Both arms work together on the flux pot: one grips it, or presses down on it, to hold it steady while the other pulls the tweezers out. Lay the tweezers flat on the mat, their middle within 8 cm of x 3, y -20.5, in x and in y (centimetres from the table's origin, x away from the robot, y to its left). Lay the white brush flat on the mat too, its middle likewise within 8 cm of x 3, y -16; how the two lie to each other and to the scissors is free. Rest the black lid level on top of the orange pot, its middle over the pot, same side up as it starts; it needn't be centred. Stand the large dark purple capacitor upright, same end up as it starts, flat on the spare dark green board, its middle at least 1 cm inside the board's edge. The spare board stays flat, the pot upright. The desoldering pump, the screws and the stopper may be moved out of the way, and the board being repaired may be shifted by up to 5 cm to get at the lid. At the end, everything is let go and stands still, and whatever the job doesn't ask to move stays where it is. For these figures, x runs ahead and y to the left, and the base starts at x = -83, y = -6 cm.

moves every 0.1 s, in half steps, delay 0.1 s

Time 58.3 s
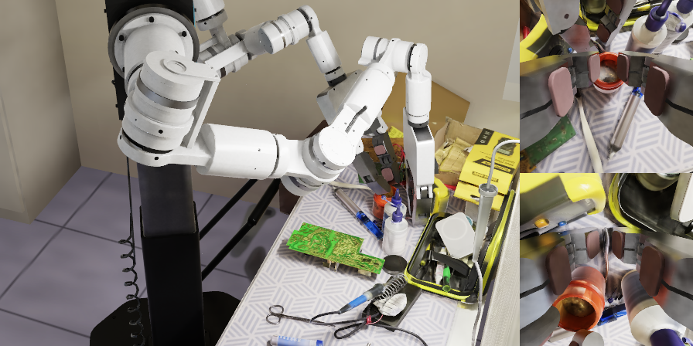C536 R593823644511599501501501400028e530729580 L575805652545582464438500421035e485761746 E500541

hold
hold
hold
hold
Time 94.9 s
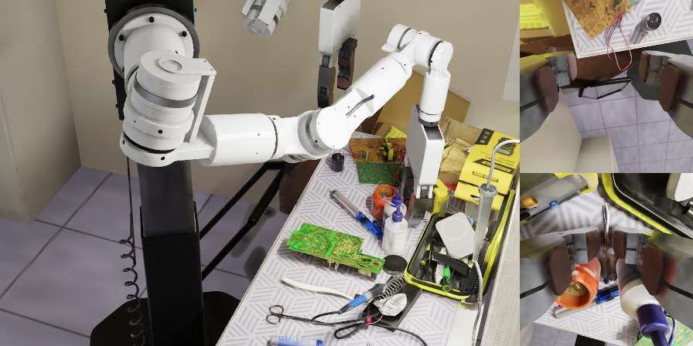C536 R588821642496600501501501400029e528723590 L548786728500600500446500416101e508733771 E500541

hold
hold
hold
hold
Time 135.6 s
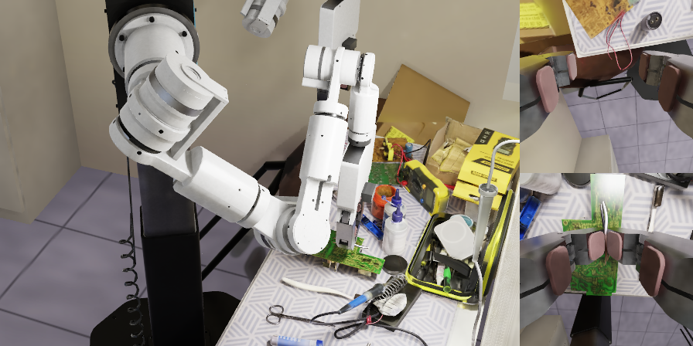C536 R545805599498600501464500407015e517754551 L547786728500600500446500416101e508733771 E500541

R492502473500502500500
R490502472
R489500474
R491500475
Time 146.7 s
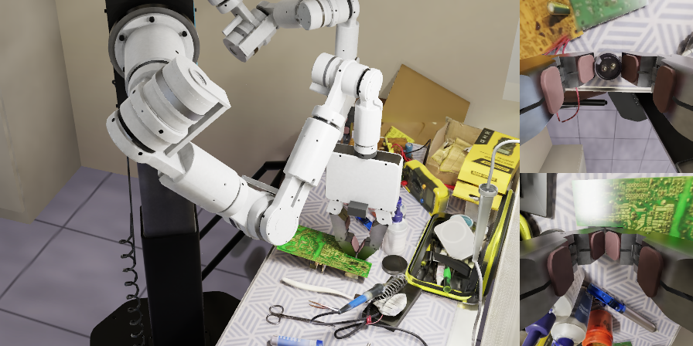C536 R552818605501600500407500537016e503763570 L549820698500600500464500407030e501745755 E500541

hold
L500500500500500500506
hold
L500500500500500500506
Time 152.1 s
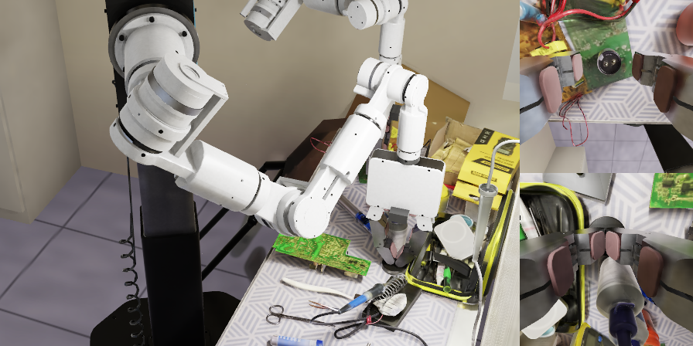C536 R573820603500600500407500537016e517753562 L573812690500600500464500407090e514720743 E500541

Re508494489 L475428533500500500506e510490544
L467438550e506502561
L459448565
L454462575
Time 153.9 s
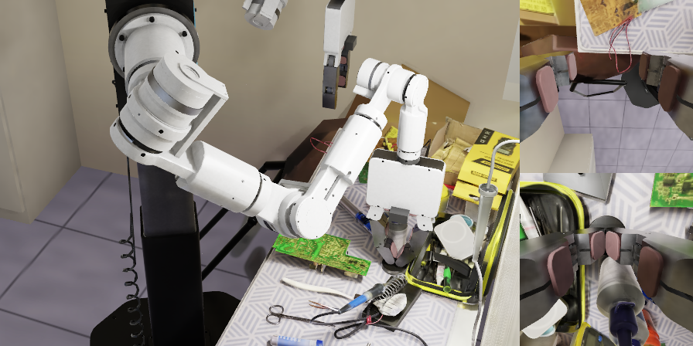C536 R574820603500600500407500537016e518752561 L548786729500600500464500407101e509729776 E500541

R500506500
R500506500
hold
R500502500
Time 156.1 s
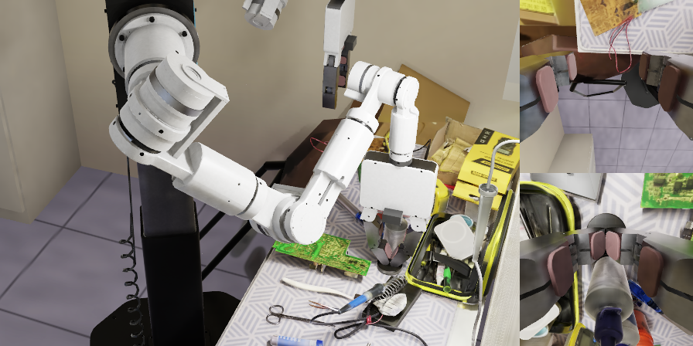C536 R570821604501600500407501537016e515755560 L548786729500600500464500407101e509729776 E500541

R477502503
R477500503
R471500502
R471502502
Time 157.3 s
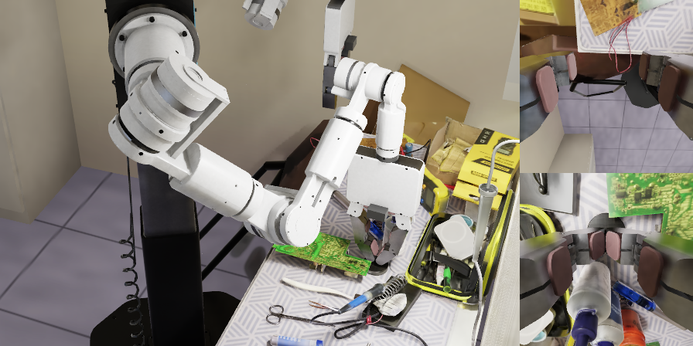C536 R563819604500600500411500547016e513757561 L548786729500600500464500407101e509729776 E500541

R508498499500510500500
R508500497500510500500
R508500499500510500500
R508500499500510500500
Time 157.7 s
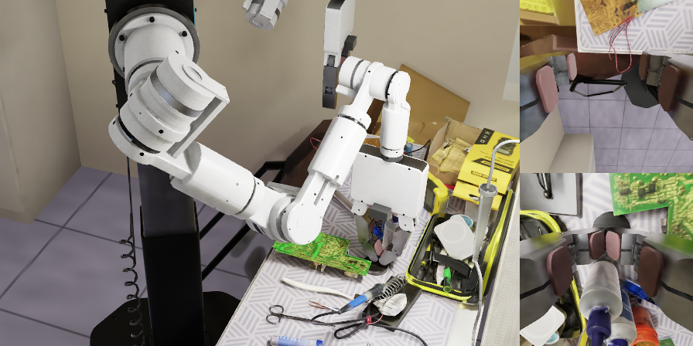C536 R565819603500600499415500553016e514756562 L548786729500600500464500407101e509729776 E500541

R508500499500508500500
R508500499500506500500e505496491
R506500499500506500500e506496489
R506500497500506500500
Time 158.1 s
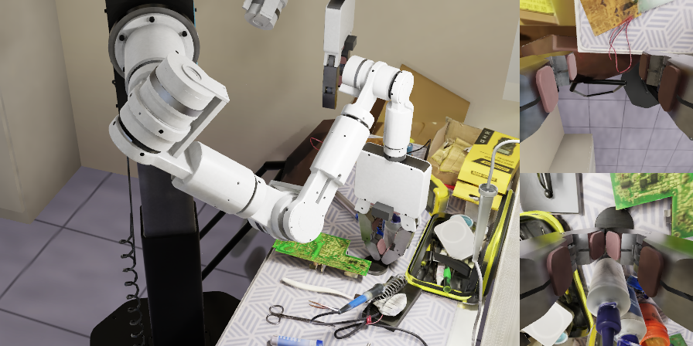C536 R567818603500600500419500558016e515755562 L548786729500600500464500407101e509729776 E500541

R506500499500506500500
hold
R502500500500504500500
R504502499500508500500
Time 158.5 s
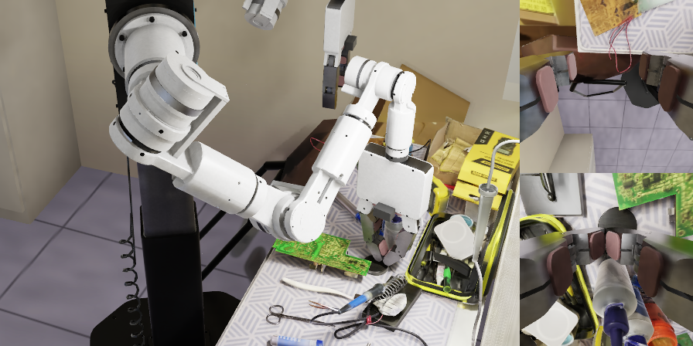C536 R568819603500600499421500561016e515755561 L548786729500600500464500407101e509729776 E500541

R504502499500508498500
R504502499500508498500
R504502499502508500500
R504502499502508500500
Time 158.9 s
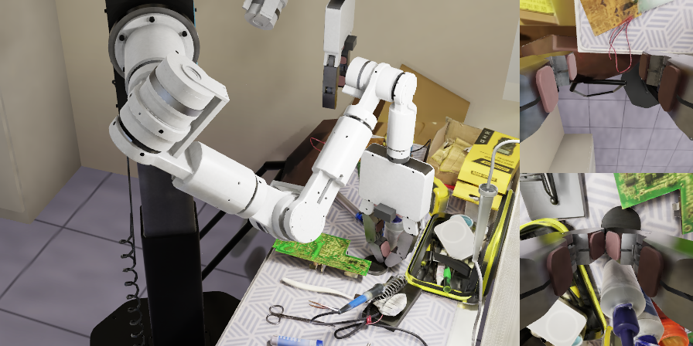C536 R569819602501600499425501566016e515755561 L548786729500600500464500407101e509729776 E500541

R504502499500508500500
R502502498500508500500e507494493
R504502499500508500500e507494493
R504502499
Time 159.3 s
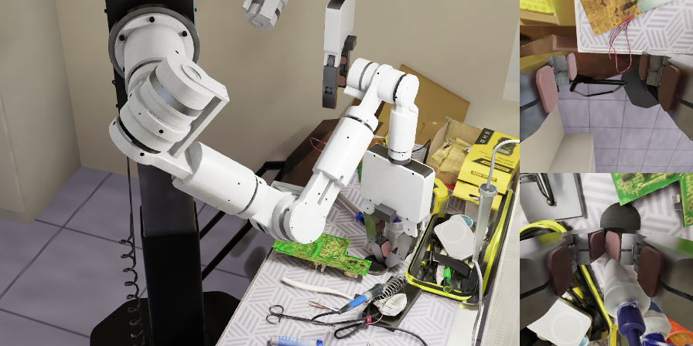C536 R569819602500600500429500570016e515755561 L548786729500600500464500407101e509729776 E500541

R502498500
R500500500
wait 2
R491500495
R481502489
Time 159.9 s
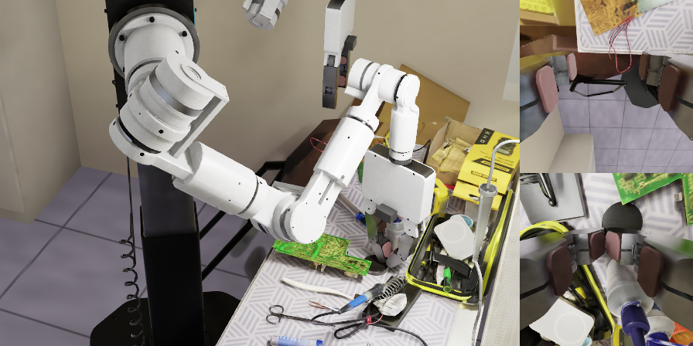C536 R569819602501600500430500571016e515755560 L548786729500600500464500407101e509729776 E500541

R477504489
R477504489500500502500
R487504494
R498504498
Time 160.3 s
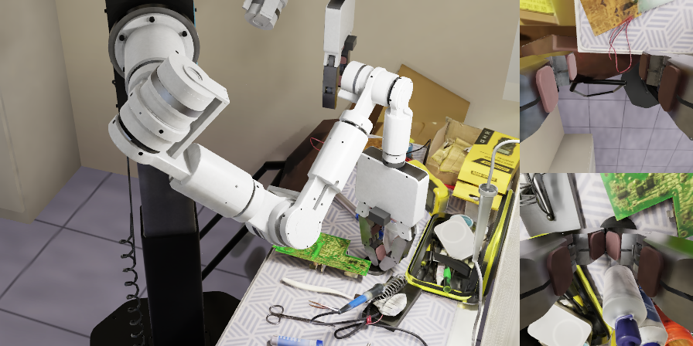C536 R565820600500600500430500571016e513757559 L548786729500600500464500407101e509729776 E500541

R500504500
R500504500
R500504500
hold
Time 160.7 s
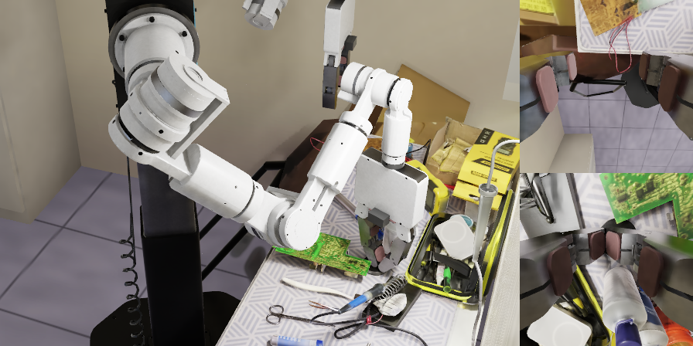C536 R565820599500600500430500571016e513757559 L548786729500600500464500407101e509729776 E500541

R497504504500502500500
R497504508500504500500
R492504517500506500500
R489504525500510500500
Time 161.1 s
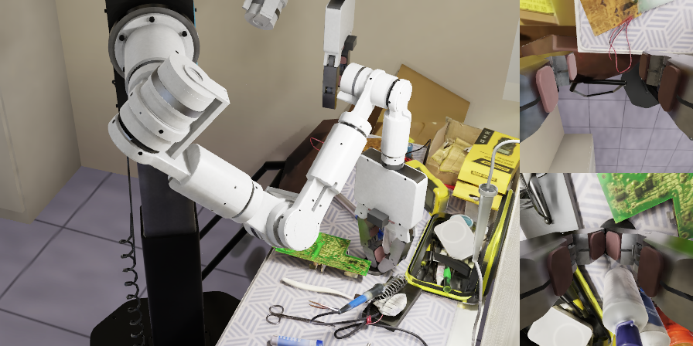C536 R565821600500600500432500573016e512758559 L548786729500600500464500407101e509729776 E500541

R492504517500506500500
R491504519500504500500
R491502525500508500500
R488502527500508502500e503496508
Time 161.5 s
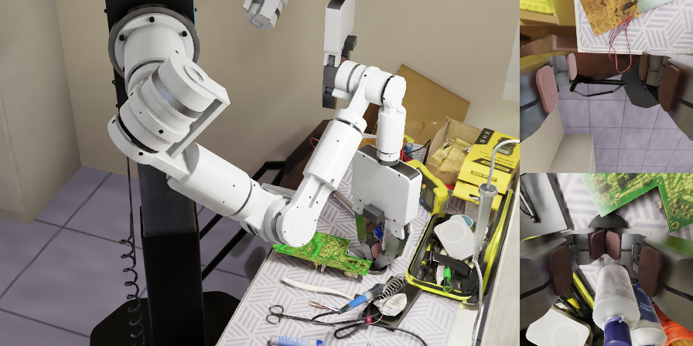C536 R563821604501600499436501577016e511758563 L548786728500600500464500407101e509729776 E500541

R489502521500506502500e504496503
R493500519500506500500
R491500525500506500500
R488500529500506500500
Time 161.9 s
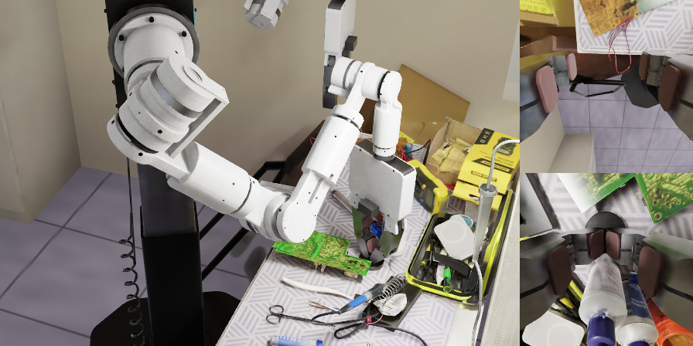C536 R561821608500600499441501581016e511758565 L548786728500600500463500407101e509729776 E500541

R491500525
R489502525500502500500e504496499
R489502525500504500500e506496497
R491500523
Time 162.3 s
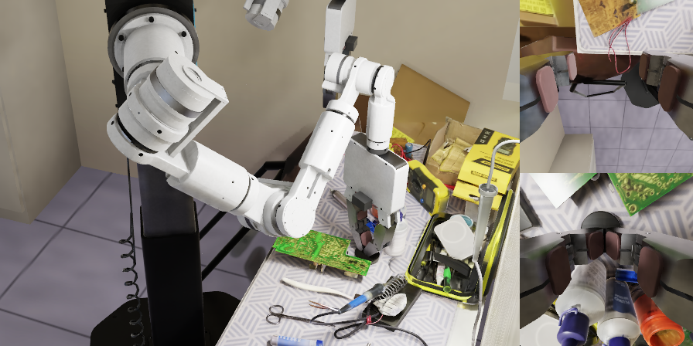C536 R559821614500600500444500583016e511757568 L548786728500600500463500407101e509729776 E500541

R491500521
R494500515
R492502513
R490502515e507496491
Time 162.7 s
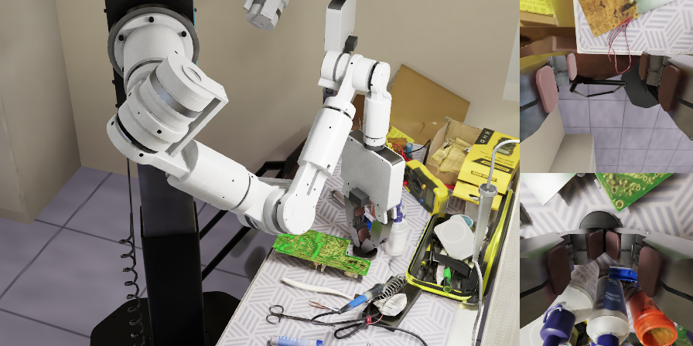C536 R558821617500600499444501583016e511757569 L548786728500600500463500407101e509729776 E500541

R490502515e509494489
R483510526e510494485
R492502513e507496495
R493506511
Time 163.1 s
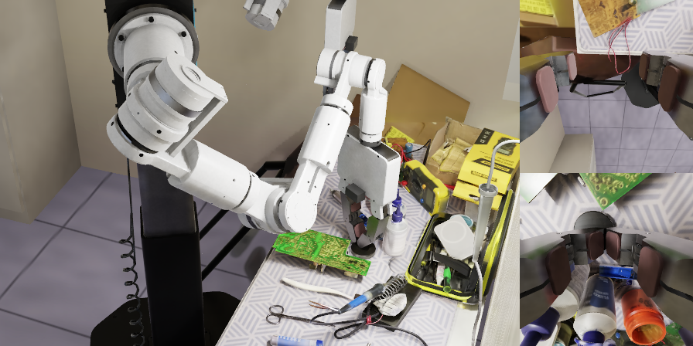C536 R556821621500600500444500583016e512756569 L548786728500600500463500407101e509729776 E500541

R495502507
R497502506
R495502505
R495500507e510494487
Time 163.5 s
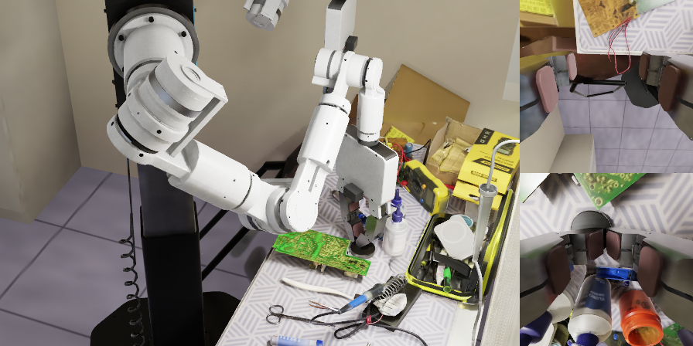C536 R555822622500600499444501583016e512755569 L548786728500600500463500407101e509729776 E500541

R495500509e512492485
R497500506500498500500
R495500505
R495500505
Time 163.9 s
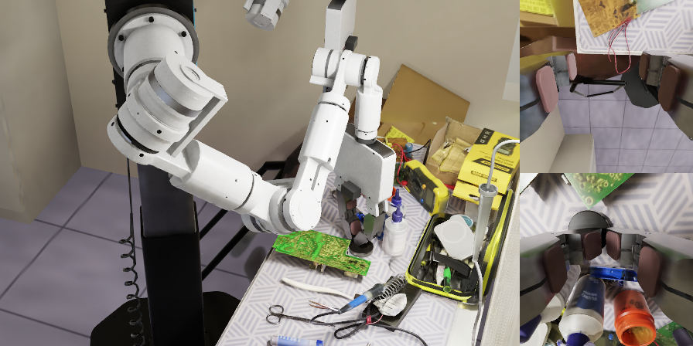C536 R554822624500600500444500583016e514754568 L548786728500600500463500407101e509729776 E500541

R497500506
R498502504e507494489
R496502503500498500500e510494485
R493510507e510494481
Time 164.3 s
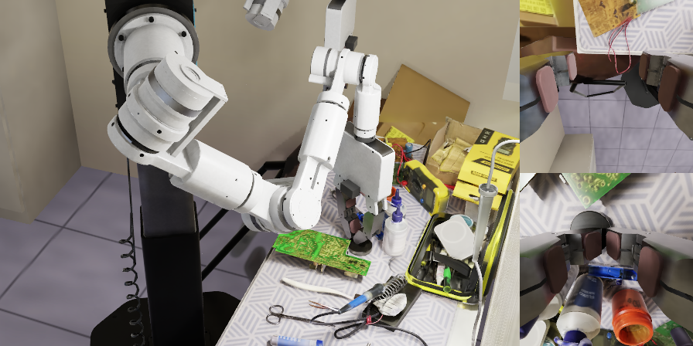C536 R553821625500600500443500582016e514754568 L548786728500600500463500407101e509729776 E500541

R500502498
R494514503e508496481
R496506503e515490480
hold
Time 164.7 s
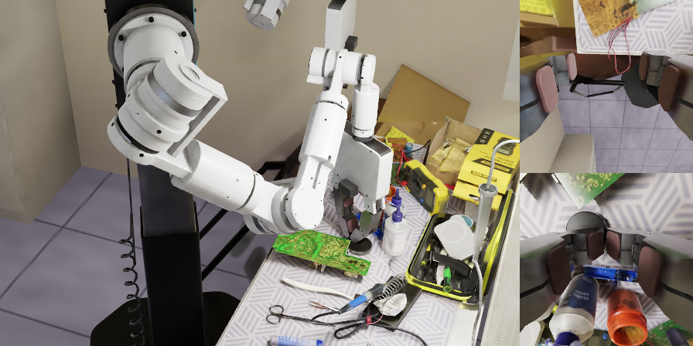C536 R552822626500600500443500582016e515753567 L548786728500600500463500407101e509729776 E500541

R500502502
R497500506
R495500505500498500500
hold
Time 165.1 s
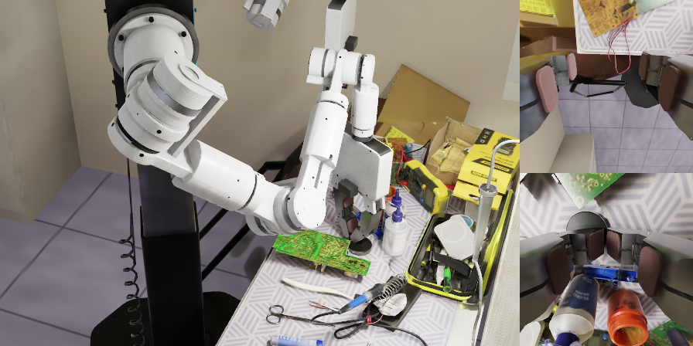C536 R552822626500600499443501582016e516752566 L548786728500600500463500407101e509729776 E500541

Re505496491
R500500502e505496491
hold
hold
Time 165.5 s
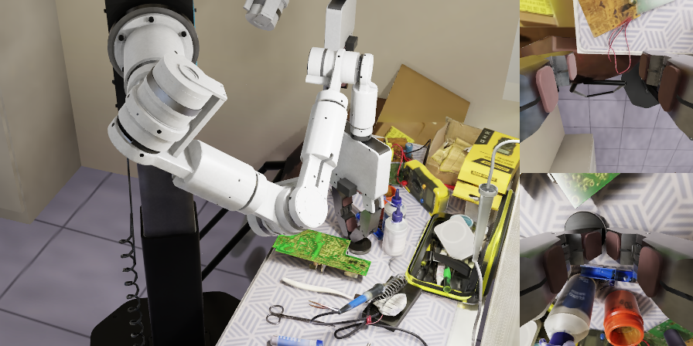C536 R552822627500600500442500581016e517752566 L548786728500600500463500407101e509729776 E500541

hold
hold
R500498500
R500496500
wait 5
R500490500
R500478500
R502470496500500500540
R505466493500500500540
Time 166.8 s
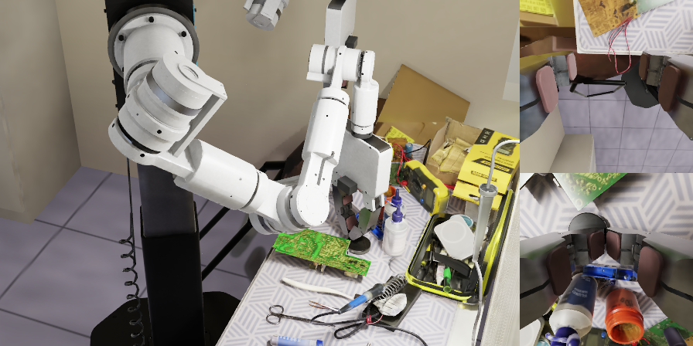C536 R552819626499600499442500582030e518751566 L548786728500600500463500407101e509729776 E500541

R508472487500500498540
R510478483502500498540
R510480481502500500526e515488480
R510480481500500500508e514486484
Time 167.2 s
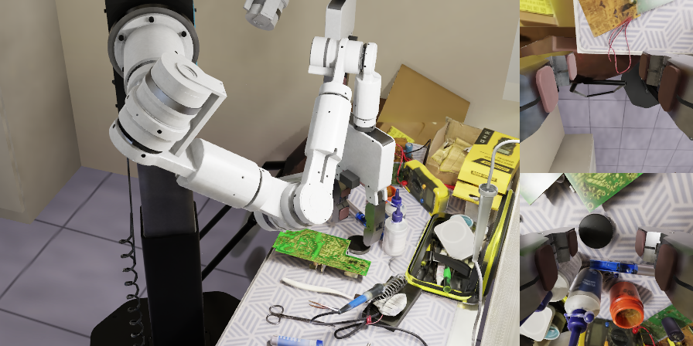C536 R553813624500600500442500582096e520749565 L548786728500600500463500407101e509729776 E500541

R513482479
R510486483
R507496489
R502506496
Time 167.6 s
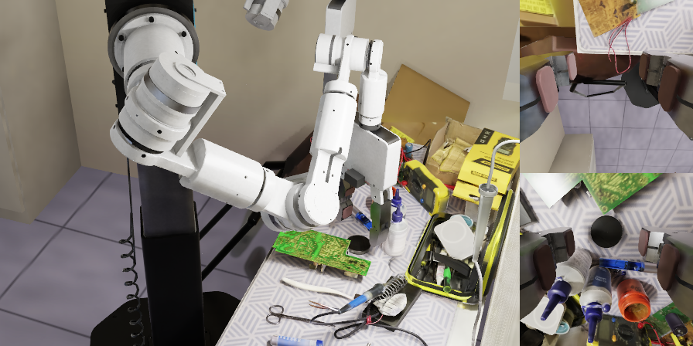C536 R555810620500600500442500582100e522747563 L548786728500600500463500407101e509729776 E500541

R500506500
hold
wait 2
R500512500500500500489
R498522502500500500489
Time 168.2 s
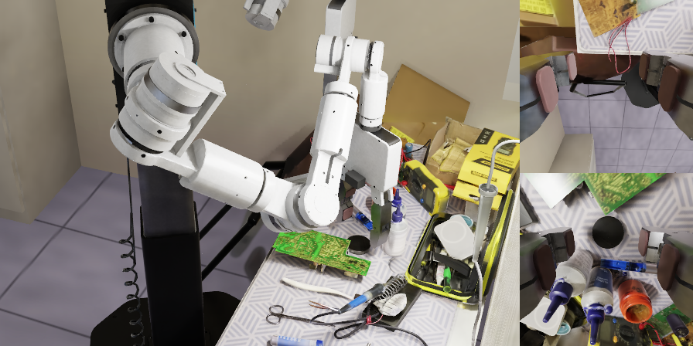C536 R555811620500600500442500582094e521747562 L548786728500600500463500407101e509729776 E500541

R496530499
R496534499
R496530499
R498524500
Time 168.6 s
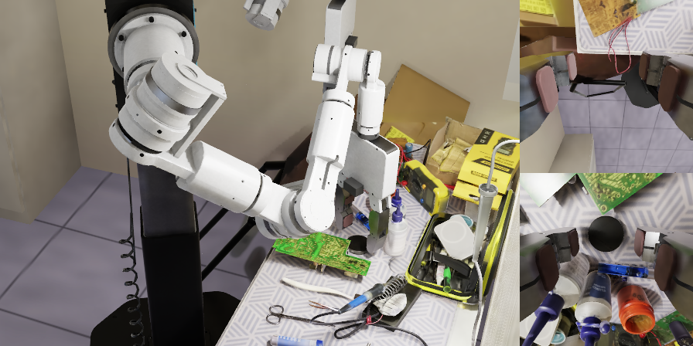C536 R554817620500600500442500581089e519750561 L548786728500600500463500407101e509729776 E500541

R498520500
R498516498
R500510498500500500484
R500504500500500500484
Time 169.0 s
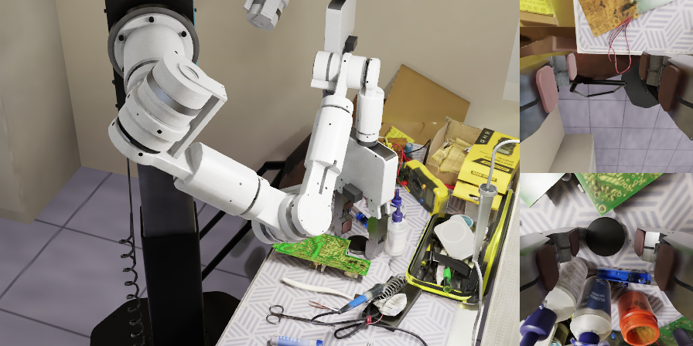C536 R554821620500600500442500581080e518751560 L548786728500600500463500407101e509729776 E500541

hold
hold
hold
hold
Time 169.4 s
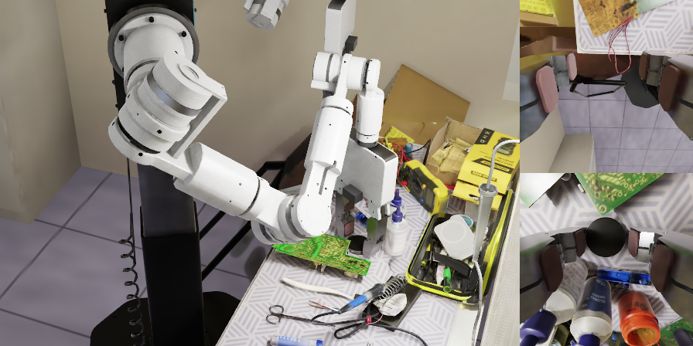C536 R554821620500600500442500582072e518752560 L548786728500600500463500407101e509729776 E500541

hold
hold
hold
R500500500500500500488
R500500500500500500488
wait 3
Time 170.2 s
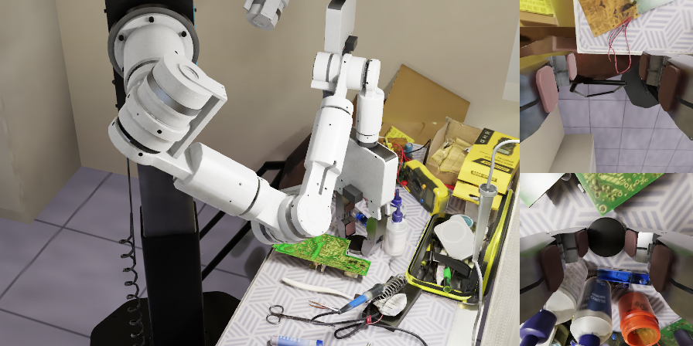C536 R554821620500600500442500582060e518752560 L548786728500600500463500407101e509729776 E500541

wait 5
R493500511500498500500
R485500520500496500500
R471500539500492500500
R461500554500490500500
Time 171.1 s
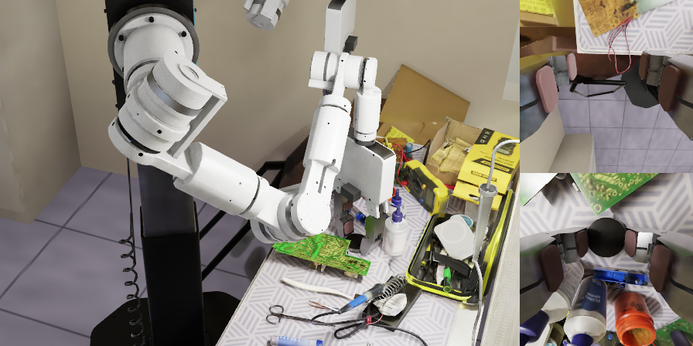C536 R553821622501600500440501580060e517752562 L548786728500600500463500407101e509729776 E500541

R459500557500488500500
R458500559500488500500
R454500559500486500500
R452500558500482500500
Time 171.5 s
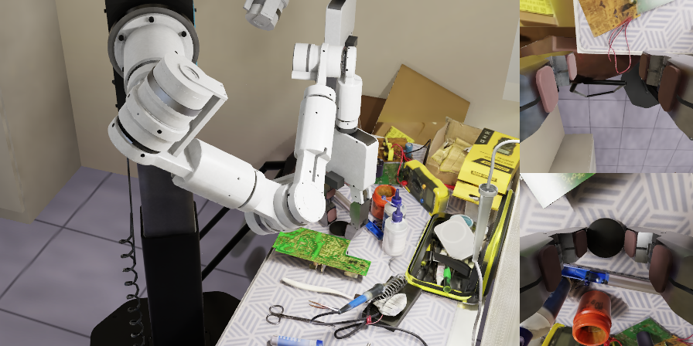C536 R544821635501600500433501575059e516751570 L548786728500600500463500407101e509729776 E500541

R455500551500480500500e505486523
R456500547500478500500e510484517
R454500543500472500500
R455498541500470500500
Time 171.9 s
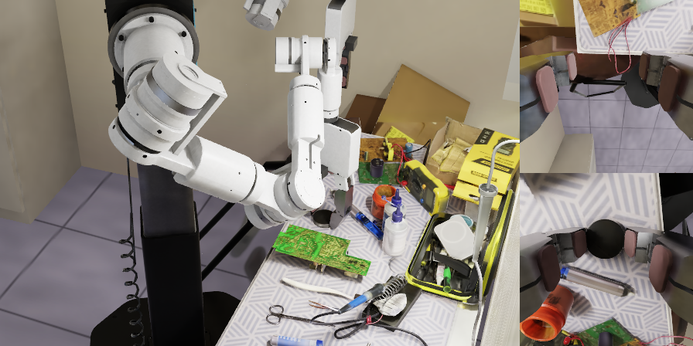C536 R534821645501600499423501563060e516749576 L548786728500600500463500407101e509729776 E500541

R453500540500472500500
R455500541500472500500e510482519
R468498530500478500500e515478510
R482498518500486500500
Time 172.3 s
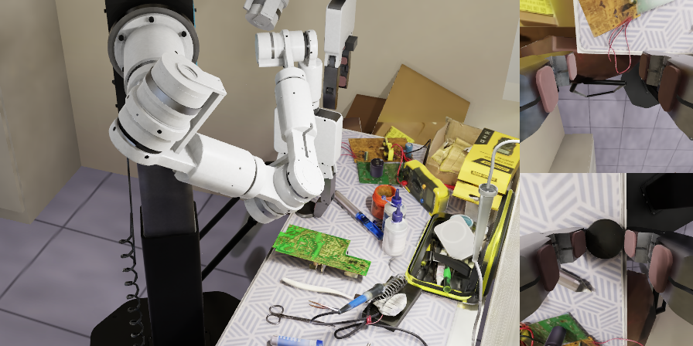C536 R524821654500600500411500546059e516747581 L548786728500600500463500407101e509729776 E500541

R491500507500494500512
R496500501500498500512
R500500500500500500511e513488492
R500500500500500500507e515486492
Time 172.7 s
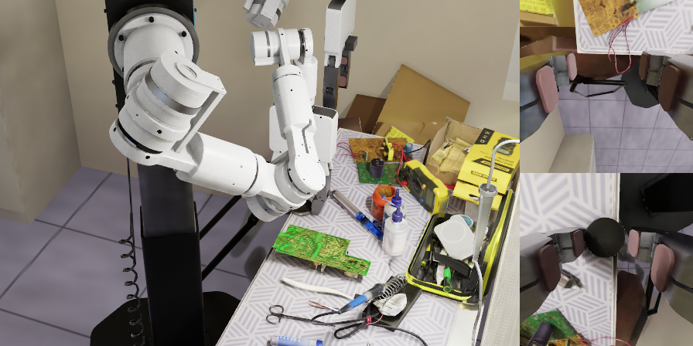C536 R522821656500600500409500541074e517746582 L548786728500600500463500407101e509729776 E500541

R504502499499500496500
R500504500497500492500
R496508501494500485500
R496512501493500479500
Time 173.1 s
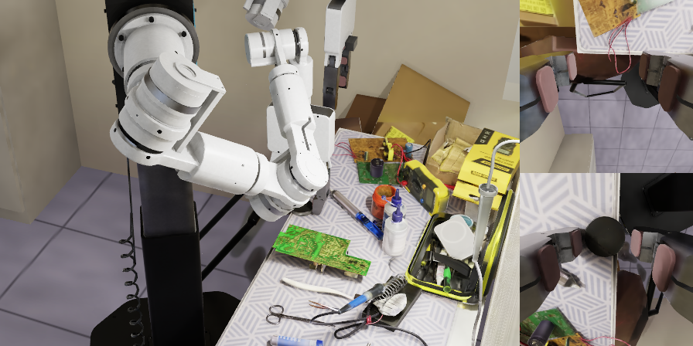C536 R522822656504600498409505541079e517744583 L548786728500600500463500407101e509729776 E500541

R494514501491498477500
R494514501491498477500e490490533
R496510503494498485500e497488524
R498508500495498491500
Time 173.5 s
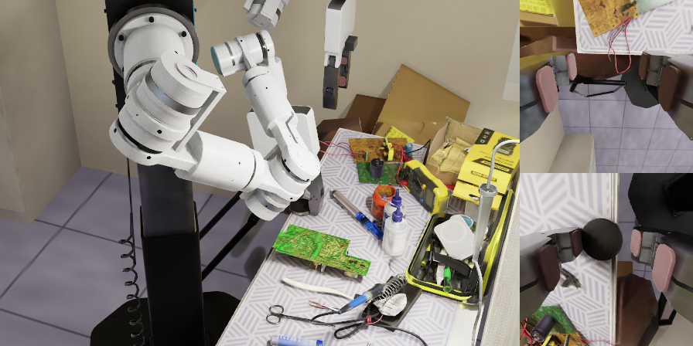C536 R521824656519598492411521540079e514745589 L548786728500600500463500407101e509729776 E500541

R498504500499500494486
R498502498500500498486
R500502498498500500494
R502502498498500500494
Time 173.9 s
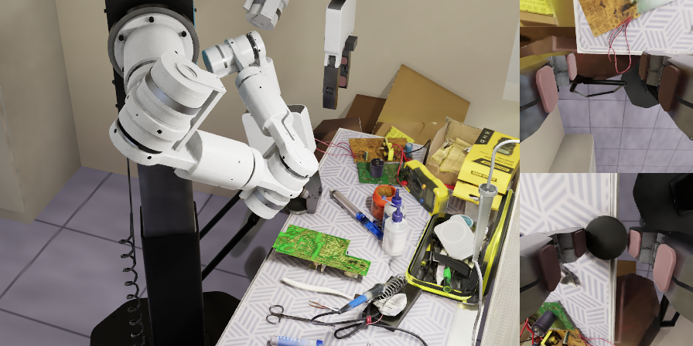C536 R521824657523597492412524540062e513744591 L548786728500600500463500407101e509729776 E500541

hold
hold
hold
hold
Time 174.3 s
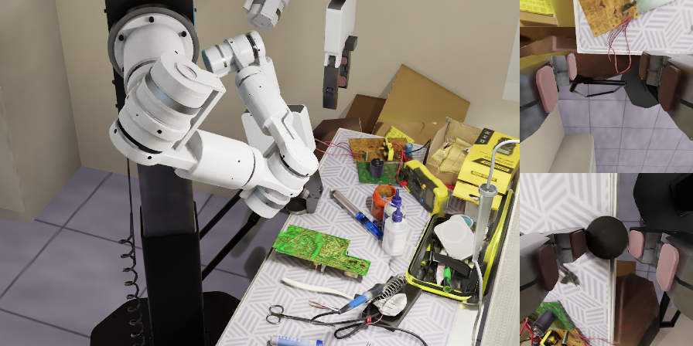C536 R521824657523597491411525539057e514744591 L548786728500600500463500407101e509729776 E500541

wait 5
R500502500
hold
hold
hold
hold
R500492500
R500484500
R504482499
R508480499
R506488499
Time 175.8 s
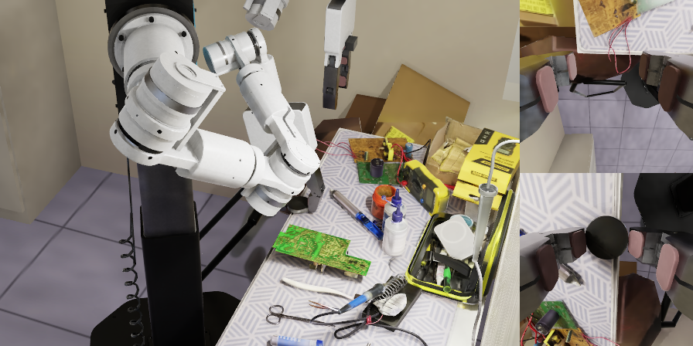C536 R522822656523597491412525540057e514743591 L548786728500600500463500407101e509729776 E500541

R502496500
hold
hold
R504490501
R506482499
